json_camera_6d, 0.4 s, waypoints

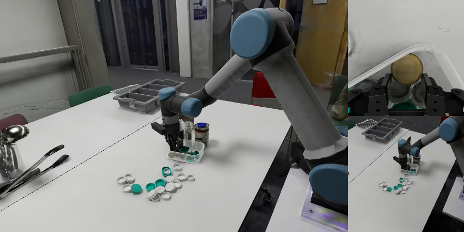R 3 162 1069, 11 90 42, -56 -29 77, 35. Camera 617, -6 -91 -41
{"arm": {"position": [0.003, 0.162, 1.069], "rotation": [-0.821, 0.321, -0.472, -0.560, -0.294, 0.775], "gripper": 0.035}}

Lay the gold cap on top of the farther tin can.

{"arm": {"position": [0.003, 0.115, 1.051], "rotation": [-0.786, 0.332, -0.521, -0.610, -0.280, 0.742], "gripper": 0.000}}
